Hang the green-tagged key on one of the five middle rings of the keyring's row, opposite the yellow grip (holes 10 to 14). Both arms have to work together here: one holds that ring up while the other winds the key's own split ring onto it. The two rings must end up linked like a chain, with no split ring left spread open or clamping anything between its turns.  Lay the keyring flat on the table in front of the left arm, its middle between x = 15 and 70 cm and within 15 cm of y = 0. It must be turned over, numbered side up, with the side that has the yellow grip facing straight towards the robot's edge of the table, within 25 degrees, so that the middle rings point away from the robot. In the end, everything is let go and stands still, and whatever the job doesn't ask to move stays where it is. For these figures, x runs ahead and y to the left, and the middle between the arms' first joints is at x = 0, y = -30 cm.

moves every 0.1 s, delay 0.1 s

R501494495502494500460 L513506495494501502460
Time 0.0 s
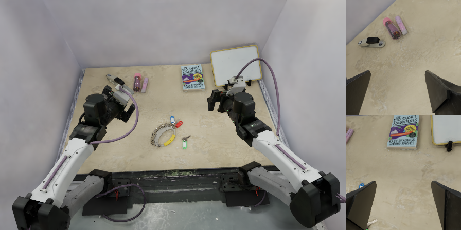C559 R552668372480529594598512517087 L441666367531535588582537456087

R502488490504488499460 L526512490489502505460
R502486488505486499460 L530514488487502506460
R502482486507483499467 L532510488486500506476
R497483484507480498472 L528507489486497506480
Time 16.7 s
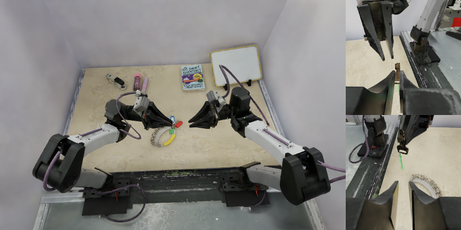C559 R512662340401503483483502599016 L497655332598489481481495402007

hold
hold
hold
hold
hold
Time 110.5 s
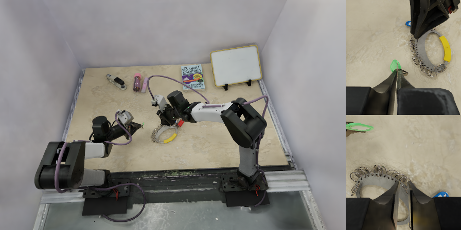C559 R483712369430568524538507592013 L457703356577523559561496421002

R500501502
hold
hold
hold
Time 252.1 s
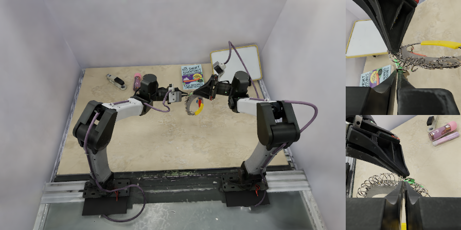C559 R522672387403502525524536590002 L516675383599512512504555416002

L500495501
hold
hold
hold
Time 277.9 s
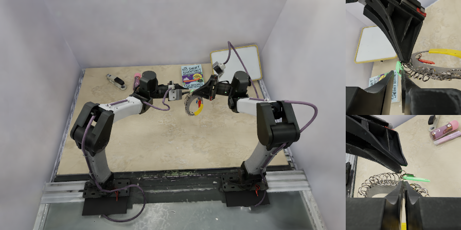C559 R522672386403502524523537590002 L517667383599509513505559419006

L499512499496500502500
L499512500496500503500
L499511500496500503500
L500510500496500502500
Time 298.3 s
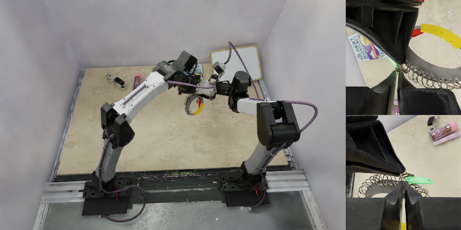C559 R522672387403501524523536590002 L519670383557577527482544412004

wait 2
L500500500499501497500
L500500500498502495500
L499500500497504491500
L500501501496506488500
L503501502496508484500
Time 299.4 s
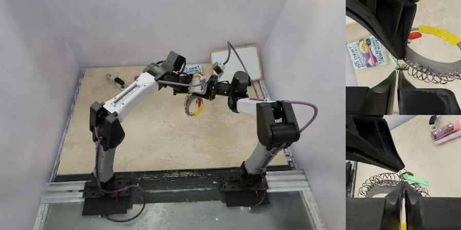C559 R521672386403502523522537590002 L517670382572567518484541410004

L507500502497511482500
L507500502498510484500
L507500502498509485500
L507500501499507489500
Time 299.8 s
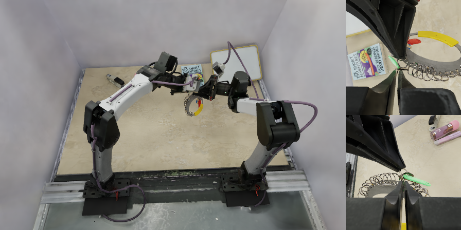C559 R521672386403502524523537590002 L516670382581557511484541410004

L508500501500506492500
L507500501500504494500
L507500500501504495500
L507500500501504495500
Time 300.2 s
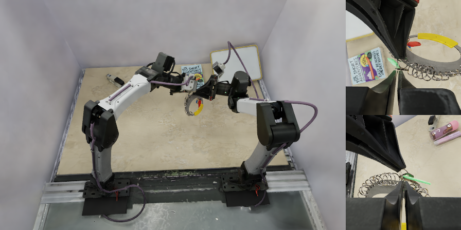C559 R522672386403502524523536590002 L517670382583554510484541410004

L507500500500503496500
L505500500500503497500
L505500500500502498500
L504501500
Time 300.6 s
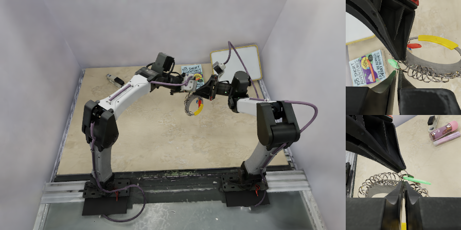C559 R522672386403502524523536590002 L518669382585552508483542411004

L503502501
L502503501
L502503501
L502503501
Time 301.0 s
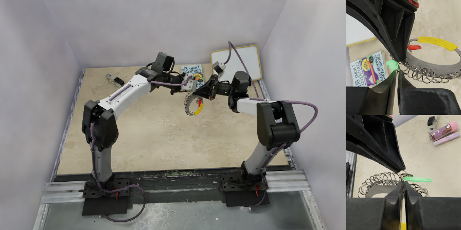C559 R522672387403501525523536590002 L518669382586551508483542411004

L502503501
L502503501
L501503501
L501503502
L501503501
L501503501
hold
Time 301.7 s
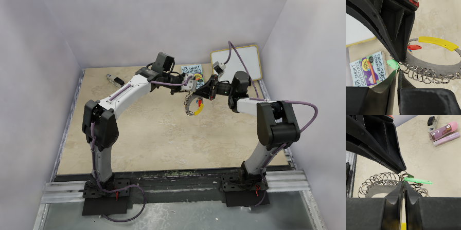C559 R522672387403501525524536590002 L518669383586551508483542411004

hold
hold
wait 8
L500499500500502497500
L499499500499503495500
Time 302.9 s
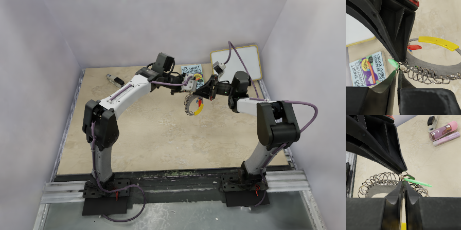C559 R522672387403502525524536590002 L518670383586551508483542411004

L499499499498505491500
L499500499497506488500
L498502499497508485500
L498501498496508484500
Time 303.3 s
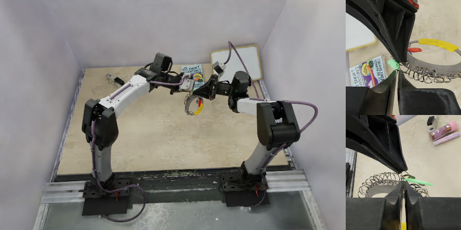C559 R522672387403502525524536590002 L518670383590543502482542411004

L498500498496509483500
L498500498495509482500
L498500498495509482500
L498500498495509482500
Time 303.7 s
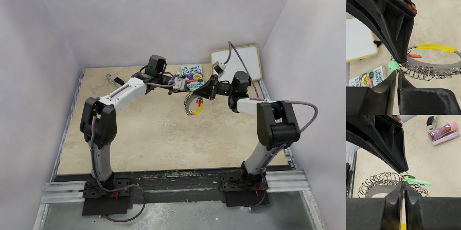C559 R522672387403502525524536590002 L518670383595529494482542411004

L498499497495509483500
L498499497495508484500
L498499497496507486500
L498498497496506488500
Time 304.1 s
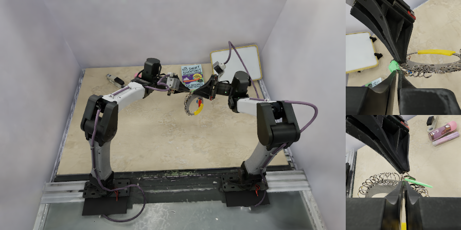C559 R522672387403502525524536590002 L518670383598511485481542411004

L499498497497504492500
L499498497498502496500
L499499497
L498499497
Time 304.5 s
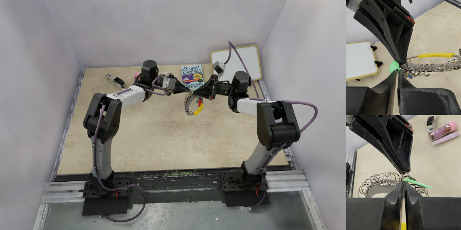C559 R522672387403502525524536590002 L518669383598504480480542411004

L498500498
L498500498
L499499498
hold
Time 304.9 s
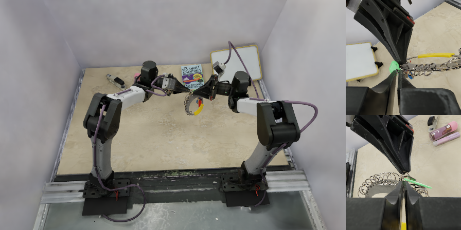C559 R522672386403502525523536590002 L518670383598503480481542412004

hold
hold
hold
L499498500
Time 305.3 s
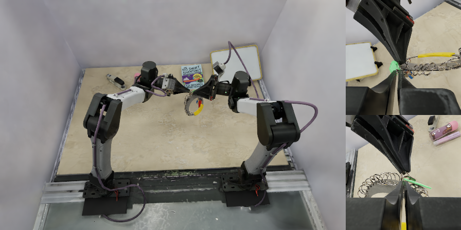C559 R522672386403502524523536590002 L518670383598503481481542411004

L499498500
hold
hold
hold
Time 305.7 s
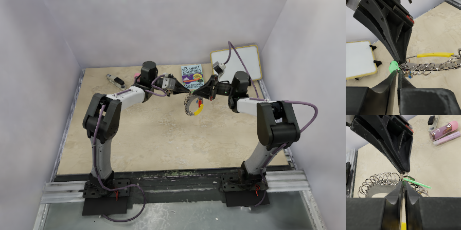C559 R522672386403502524523536590002 L518670382598504481481540410004

hold
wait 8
L500498500501500499514
L500498500501500499508
L500499500501500499505
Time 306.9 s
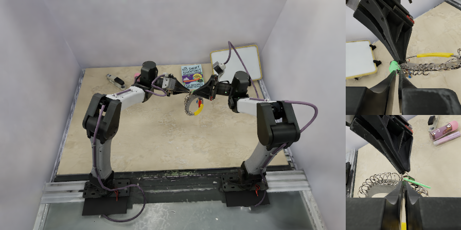C559 R522672386403502524523536590002 L518670382598504481481540410015

hold
hold
hold
hold
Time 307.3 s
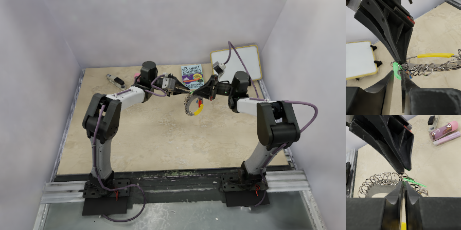C559 R522672386403502524523536590002 L518670383598503481482541411011

hold
L499500500
hold
L498500500500498504500
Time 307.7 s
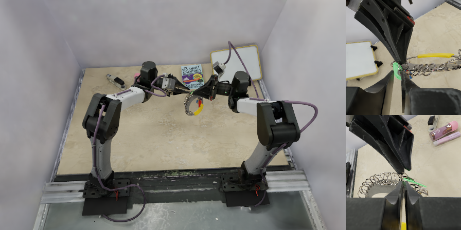C559 R522672386403502524523536590002 L518669383598503482482541411011

L498500500501497508500
L499499500503494512500
L500498503505492515500
L502499503506490519500
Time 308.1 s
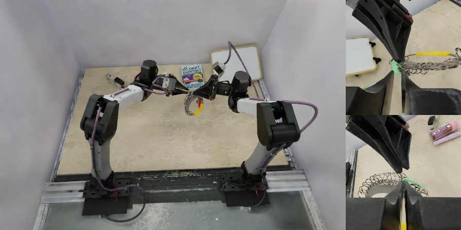C559 R522672386403502524523536590002 L516669383598510485482541410011

L503503501505489522500
L502507500505488525500
L500509500505487526500
L498509501505486527500
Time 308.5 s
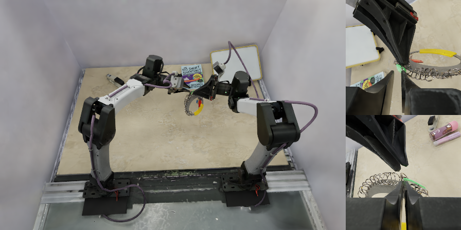C559 R522672386403502524523536590002 L519667382596529495483542411011

L497508502506486528500
L496507502506486528500
L496507502506486528500
L495510503506486528500
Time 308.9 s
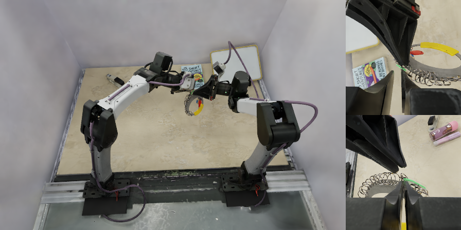C559 R522672386403502524523536590002 L520665382587549509484544411011

L494514504505486528500
L494521506503487527500
L495529507501487527500
L495534507500488526500
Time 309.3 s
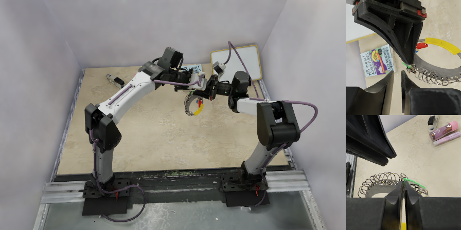C559 R522672386403502524523536590002 L520661382574563522485548413011

L495533506500489524500
L494528504499492518500
L493523504498495513500
L493520504498496509500
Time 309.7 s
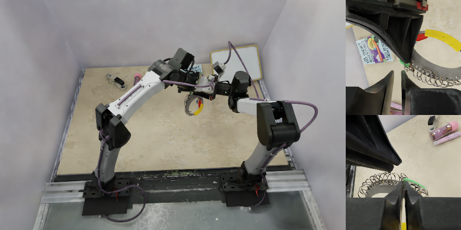C559 R522672386403502524523536590002 L519665382562574527484546413011

L497517505498498506500
L499517505498498505500
L500517505498499505500
L500515504498499504500
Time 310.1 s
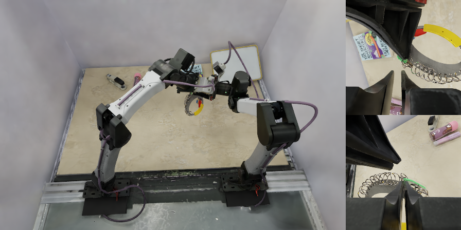C559 R522672386403502524523536590002 L518666382559575528484545412011

L500511502498499503500
L500504500
L500497500
L501496500
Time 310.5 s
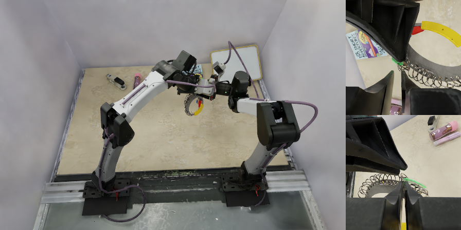C559 R522672386403502524523536590002 L518670383557578527483543411011

hold
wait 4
L501499500498497497500
L501499499495494496500
L501500499492490493500
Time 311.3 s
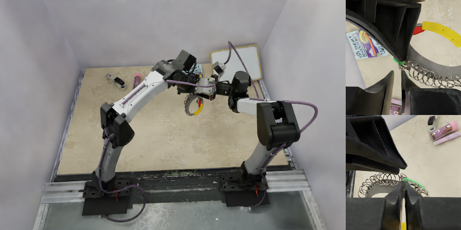C559 R522672386403502524523536590002 L518670383557578527486542410011

L501500499489487491500
L502500499489487490500
L502500499489488490500
L501501500492491492500
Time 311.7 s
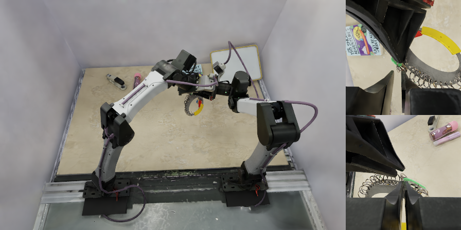C559 R522672386403502524523536590002 L518670382558577527499534406011

L501500501495495494500
L502499501497498495500
L503498501499500496500
L502498501499500497500
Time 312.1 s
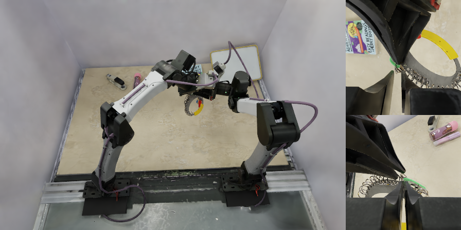C559 R522672386403502524523536590002 L518671382559576527505530405011

L501498501
L501498501
L501498502
L501498502
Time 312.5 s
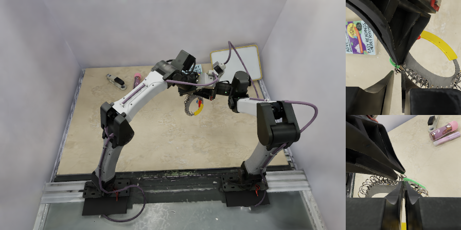C559 R522672386403502524523536590002 L519671382559576527505530405011

L501498502
hold
hold
hold
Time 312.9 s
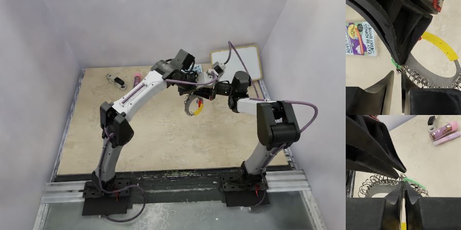C559 R522672386403502524523536590002 L519671382561575527505530405011

hold
hold
L499500499
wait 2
L498500499
L498500499500500500495
L498499499500500500495
L498497499501500499495
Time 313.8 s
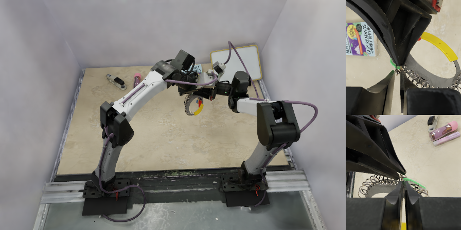C559 R522672387403502525524536590002 L519671382560575526505529404008

L498497499501500500495
L498497499501500500495
L498497499500501500495
L498497498500501501507
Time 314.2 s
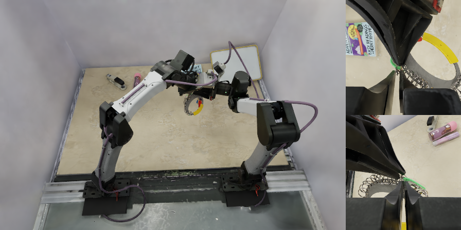C559 R522672387403502525524536590002 L519671382561575527506530405007

L498498498
L499498498
L499498499
L499498498
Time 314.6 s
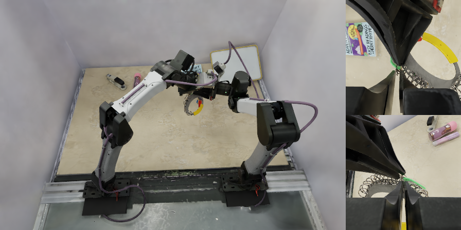C559 R522672387403502525524536590002 L519671382561575527506529405007

L499498499
hold
hold
hold
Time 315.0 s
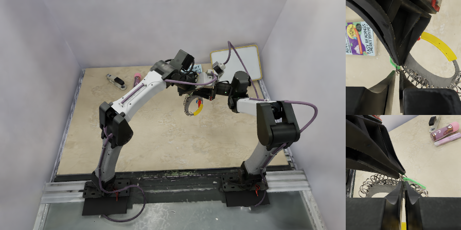C559 R521672386403501523522535591002 L518671381560575526505529404007

R501501501 L501500502
R501501502 L502501502
R501501502 L502501502
R501501502 L502501502
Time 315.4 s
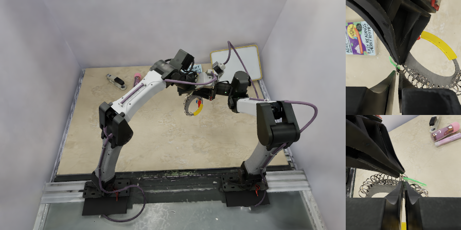C559 R521672386403501523522535591002 L518670381560575526505529404005

R501501502 L502501502
R501501502 L502501502
R501501502 L502501502
R501501501 L502501501
L502501502
L502501502
L502501502
L502501501
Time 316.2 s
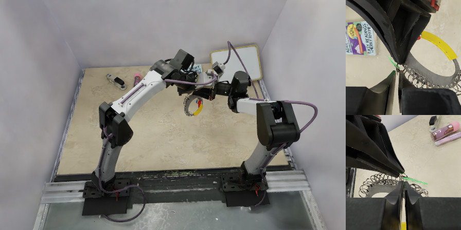C559 R521672386403502523522536591002 L518670381560575526505529404005

L502500501
L502500501
L501500502
hold
hold
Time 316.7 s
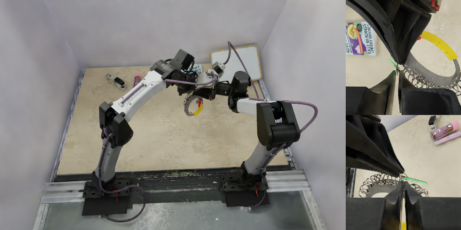C559 R522672386403502524523536590002 L518670382560575526505529405005

hold
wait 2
L500501500500500497500
L499501500500501494500
L499501499500503491500
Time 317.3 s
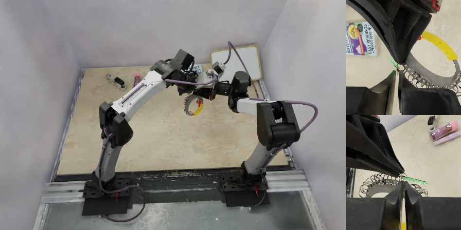C559 R522673387404502526525537589002 L519671383562574527505531405005

R497498497 L497498496499504488500
R496496496503497500499 L495496494498505486500
R497496496503497500499 L495496494498506485500
R498496497503497500499 L495496493498507483500
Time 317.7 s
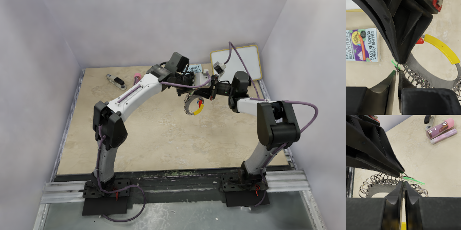C559 R523673387404503528527539588002 L519672383571566526506531405005

R498496497503497500499 L495496493498508482500
R498496497503497500499 L495496493498508480500
R498496497503498500499 L496495494499508479500
R498497498503498500499 L496496494499508479500
